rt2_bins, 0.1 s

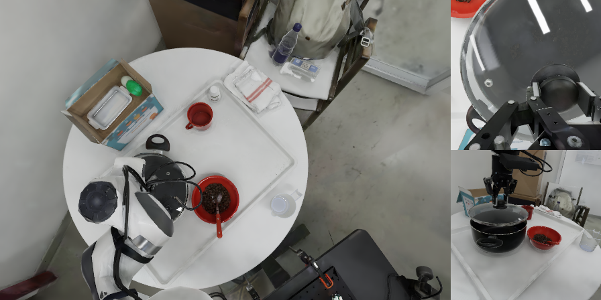R 661 189 187, 10 1 -100, -12 99 0, 46. Camera 508 5 981, 15 -10 -98, -56 -83 0

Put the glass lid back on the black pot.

0 129 129 121 127 127 128 240
